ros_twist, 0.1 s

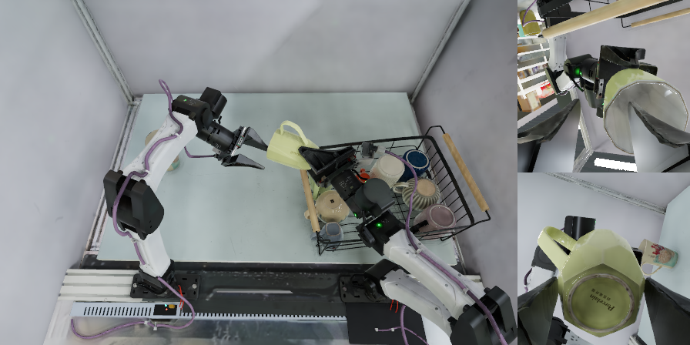R 260 -92 312, 82 55 16, 28 -14 -95, 78. L 270 18 287, -22 -81 -55, 90 -38 20, 44. Camera -174 -3 966, 51 4 -86, 2 -100 -3

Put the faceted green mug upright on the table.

right_twist: {linear: {x: 0.000, y: 0.000, z: 0.000}, angular: {x: 0.00, y: 0.00, z: 0.00}}
right_gripper: {position: 0.055}
left_twist: {linear: {x: -0.010, y: -0.032, z: -0.001}, angular: {x: 0.01, y: -0.02, z: 0.01}}
left_gripper: {position: 0.045}
